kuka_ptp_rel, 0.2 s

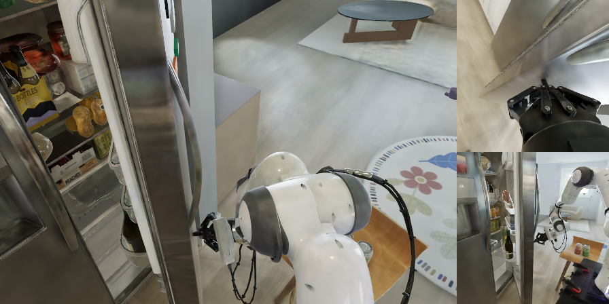R joints -26 34 -2 -123 106 131 -30, 606 -146 804, 74 46 -50, 65 -28 71, 0. Camera 25 220 1781, 56 -49 -67, -65 -76 0

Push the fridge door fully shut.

PTP_REL {A1 2.96, A2 1.37, A3 2.14, A4 2.24, A5 2.46, A6 2.28, A7 0.04}
